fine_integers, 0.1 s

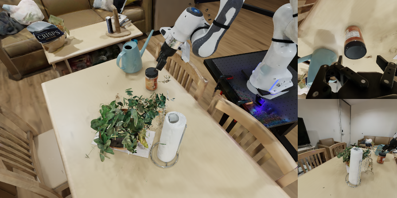R 570 -172 166, 41 -17 -90, 39 92 0, 87. Camera 783 587 816, -14 -63 -76, -97 22 -1
57008,-17236,16640,5416,26366,-1187,8745

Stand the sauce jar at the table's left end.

57983,-18080,12911,5379,26382,-1234,8745
